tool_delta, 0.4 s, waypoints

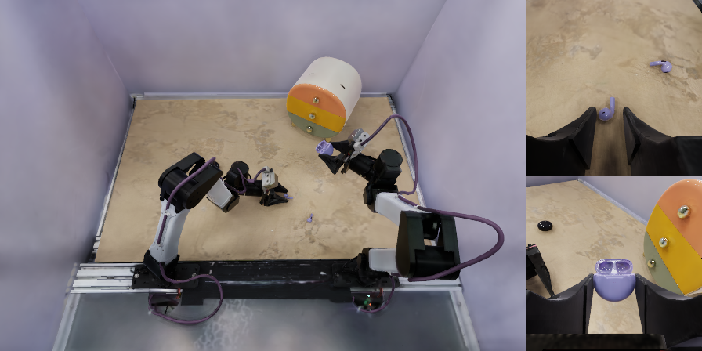R 204 757 516, -75 2 66, 66 -12 75, 49. L 76 927 440, 99 17 0, 0 0 -100, 33. Camera 950, 0 87 49, 100 0 0

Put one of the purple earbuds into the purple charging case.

R500500500500500500457 L491498502501500500499
